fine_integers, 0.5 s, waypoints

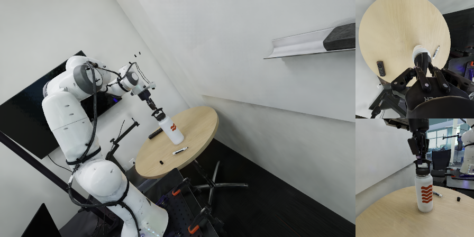R 328 536 280, -1 0 -100, -18 -98 0, 32. Camera 269 -598 598, 12 92 -37, 77 -32 -55
32780,53644,28035,-31281,2815,140,3211

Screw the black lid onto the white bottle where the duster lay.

32707,53688,28045,-31280,2795,146,0
